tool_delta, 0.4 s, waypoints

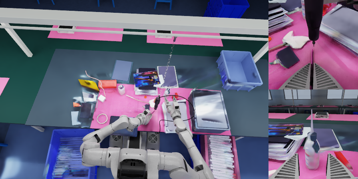R 325 1305 661, -8 35 93, 100 0 9, 68. L 155 1384 529, 49 72 50, 72 0 -70, 3. Camera 1400, 1 87 50, 100 -1 0

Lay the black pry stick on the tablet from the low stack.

R501499499500500500501 L498500493500500500497
